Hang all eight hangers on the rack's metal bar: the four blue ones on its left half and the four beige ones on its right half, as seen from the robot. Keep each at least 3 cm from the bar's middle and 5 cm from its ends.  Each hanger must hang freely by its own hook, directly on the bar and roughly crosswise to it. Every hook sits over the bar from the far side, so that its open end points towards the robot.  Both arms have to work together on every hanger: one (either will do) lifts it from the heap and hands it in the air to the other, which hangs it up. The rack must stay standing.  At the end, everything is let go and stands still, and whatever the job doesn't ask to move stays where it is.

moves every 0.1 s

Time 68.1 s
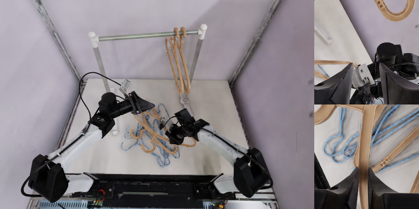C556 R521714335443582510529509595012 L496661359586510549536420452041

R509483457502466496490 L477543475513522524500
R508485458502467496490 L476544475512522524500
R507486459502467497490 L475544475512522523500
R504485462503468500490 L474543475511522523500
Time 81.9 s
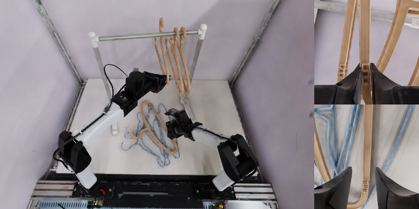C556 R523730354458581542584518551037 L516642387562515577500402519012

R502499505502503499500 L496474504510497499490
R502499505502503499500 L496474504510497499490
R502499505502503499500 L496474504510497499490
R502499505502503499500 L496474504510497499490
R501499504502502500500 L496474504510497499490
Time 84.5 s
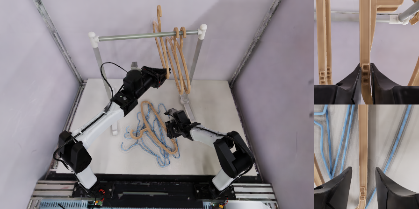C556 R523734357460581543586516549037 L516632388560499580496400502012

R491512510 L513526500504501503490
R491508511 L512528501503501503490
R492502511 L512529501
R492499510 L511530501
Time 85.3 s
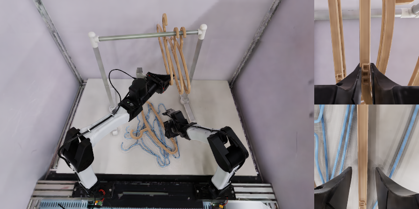C556 R520738359459580544585516549037 L521642388561495579498400496012

R498498503 L507529494497500502490
R498498503 L506527493496500502490
R498498503 L506522493497501502490
R498498503 L504519492497501501490
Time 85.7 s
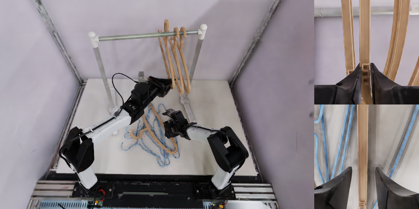C556 R520738359459580544585516549037 L522646386561497579499400497012

R498498503 L502517493497501501490
R498498503 L502517492496500501490
R498498502 L502516490496501501490
R499499501 L502514489496501501490
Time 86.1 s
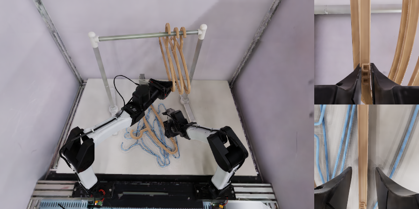C556 R520738360459580544585516549037 L523650385561499579500400499012

L500511490497501500490
L499506491
L498503492
L498501492
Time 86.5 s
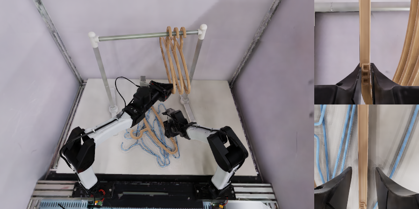C556 R520738360459580544585516549037 L524653384562501579501400500012

L498500493
L497500493
L497499493
L497500493
L497500493
L497500493
L497500493
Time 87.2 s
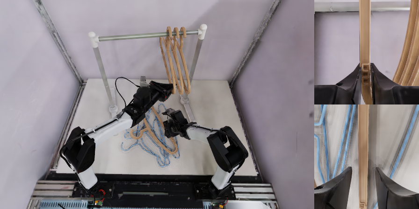C556 R520738360459580544585516549037 L524653384562501579501400500012

L497499493
L498498494
L499497496
L499498498
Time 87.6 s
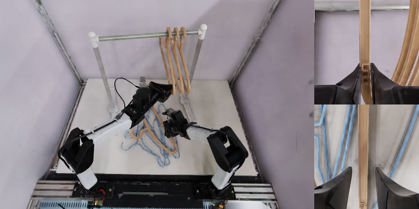C556 R520738360459580544585516549037 L523653383562501579501400500012

L499500498
L499500498
L499500498
L499499498
L499499498
L499499498
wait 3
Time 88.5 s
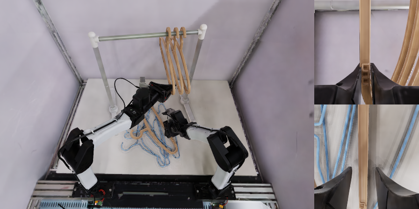C556 R520738360459580544585516549037 L523653383562501579501400500012

R500500500500501499463 L500500499499500500531
R500500500500501499463 L500500499499500500531
R500500500500501499476 L500500499499500500527
R500500500500500500489
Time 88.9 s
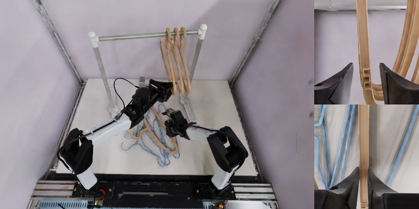C556 R520738360460580545586516549012 L523652382562500579500400500042

R500500500500500500489 L501503500
R500500500500500500489 L501504501
L501504501
L501504501
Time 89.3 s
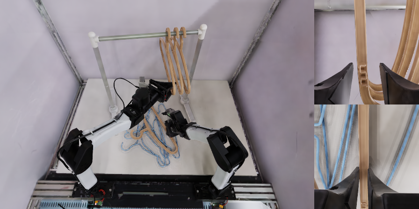C556 R520738360460580545586516549012 L523652382562500579500400500042

L500504500
R500498500 L495504493
R500496500 L490505486
R500487500 L480506476500502503500
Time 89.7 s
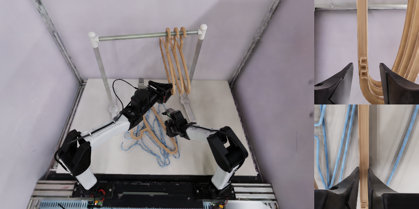C556 R520738360460580545586516549012 L521653380562501579500400501042

R500478500 L474504470502504504500
R500479500 L480503478503504503500
R500468498501498500490 L481506482506507507500
R501460495501497500490 L481513485509511512500
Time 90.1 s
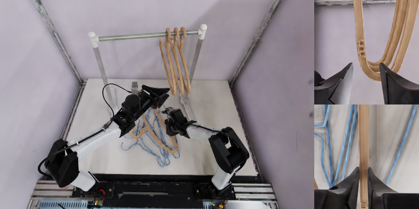C556 R520734360461581544586516549012 L514651371564499576501400498042

R502457488502492500490 L478523486511515518500
R502458482503487500490 L477523484513518520500
R504466472503479499490 L481521482515520521500
R504474464502473498490 L484525479515522523500
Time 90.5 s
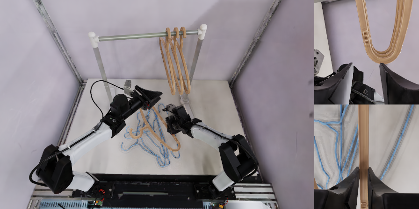C556 R520722358456578544582514556012 L505653368573499568514402484042

R504479459502469498490 L485530478514523524500
R505483456502467498490 L484533478514523525500
R505488454502466497490 L484535478513523525500
R505491454502466497490 L483536477513523525500
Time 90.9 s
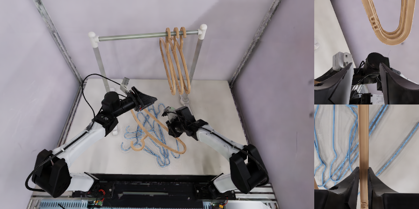C556 R521715349447577536564509576012 L499657364583505555528410466042

R503493455502466497490 L483536476512523524500
R502494456502465498490 L482534476512523524500
R500495459502465498490 L481531476513524523500
R498496461501465499490 L480527477513524522500
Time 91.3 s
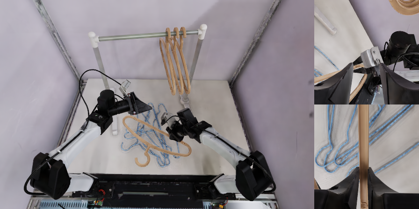C556 R521713341441577523541504591012 L493666359589517541538422451042

R495493464502466501490 L479522477514524521500
R492488467502467503490 L478522476514524520500
R491483474503471506490 L478523475513524520500
R490479479503475507490 L476525475512524520500
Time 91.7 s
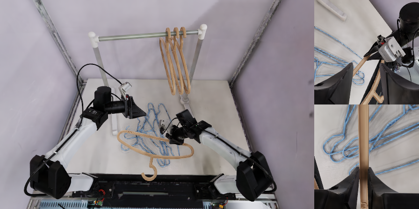C556 R519712335437577509516502599012 L487670355591529529541439432042

R492482483501482507490 L476525475512524520500
R495486485500487506490 L475528475510524520500
R497489487499491505490 L476531474509524520500
R498491488498493504490 L475532474507523520500
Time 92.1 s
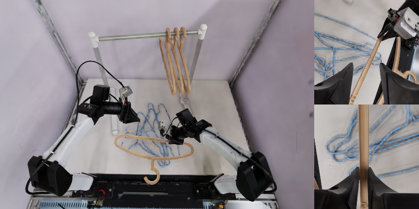C556 R518710334435576504507500600012 L480674350588543518537459417042

R498491489498494504490 L474530473507523519500
R498491490498495503490 L473528474508523519500
R498491491498496503490 L472528475508522519500
R498491491498496503490 L471528476508521520500
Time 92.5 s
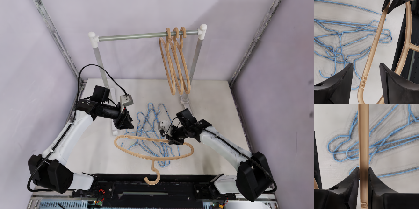C556 R518710334434575504506500600012 L473680344582556508526477406042

R498492491498496503490 L471527476508521520500
R499492491498496503490 L471525478508520519500
R499492491498496503490 L478518482505516515500
R499492491498496503490 L480514483504514513500
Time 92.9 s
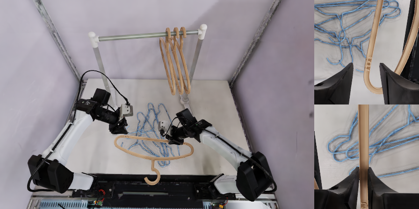C556 R518710334434575504506500600012 L467686341572569504513491401042

R498492491498496503490 L482512483502512511500
R498492491498496503490 L483510482502511510500
R499492492499496503490 L485510482500510509500
R499493493499497503490 L489510483497508506500
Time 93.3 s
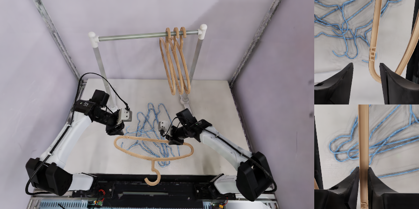C556 R518710333434575503505501600012 L463687340566575505506502400042

R499493493499497503490 L490512483496507506500
R499493493499497503490 L491513482495507506500
R499494493499497503490 L490514481495507506500
R499494494499497503490 L491512481495507506500
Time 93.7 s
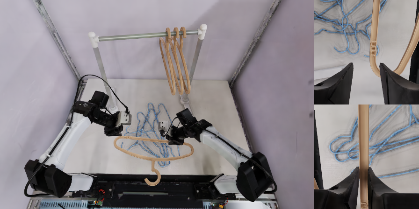C556 R518710333434575502505501600012 L460689339563578505501506400042

R499494493499497503490 L492512482494506505500
R499494494499497502490 L494511483493505504500
R499495493499497502490 L496510483492504503500
R499495494499497502490 L497509484492504502500
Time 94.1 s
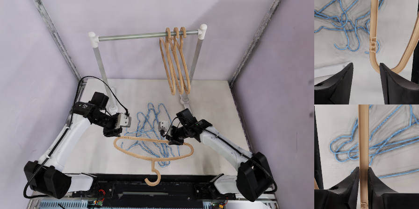C556 R518709333434575502505501600012 L459689338561579505498508400042

R499494494499498502490 L498508484492503502500
R499495494499498502490 L498508484491503501500
R499494494499498502490 L498508484491502501500
R499495494499498502490 L498508484491502501500
R499495494499498502490 L499508484491502501500
R499495494499498502490 L499508485491502501500
R499495494499498502490 L499508485491502501500
R499495494499498502490 L499508485491502500500
